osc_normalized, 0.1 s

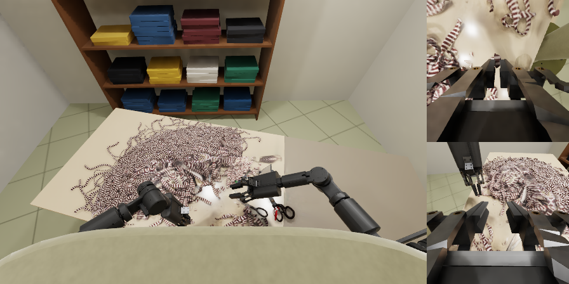R 464 -73 225, 10 80 -59, 99 -13 0, 31. L 386 138 86, 0 -28 -96, -100 -9 3, 8. Base. Camera 120 0 980, 64 2 -77, 0 -100 -2

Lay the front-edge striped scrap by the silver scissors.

[0.000, 0.000, 0.000, 0.000, 0.000, 0.000, 0.18, 0.020, -0.021, 0.014, -0.022, 0.003, -0.013, 0.91, 0.000, 0.000, 0.000]
